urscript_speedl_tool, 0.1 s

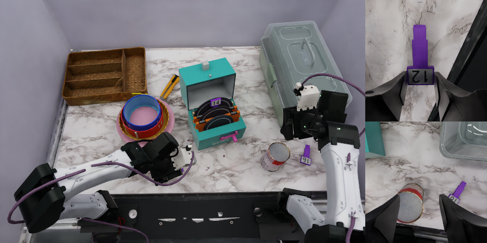R 352 763 398, -13 75 65, 98 -1 21, 57. L -68 901 287, 42 90 13, 30 0 -95, 37. Camera 956, -1 88 48, 100 1 0

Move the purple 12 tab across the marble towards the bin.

speedl(in_tool([-0.087, 0.172, 0.034, -0.45, -0.11, 0.57]), a=5) # right
rq_move(75) # right
speedl(in_tool([0.205, 0.009, 0.121, -0.34, 0.00, 0.54]), a=5) # left
rq_move(255) # left
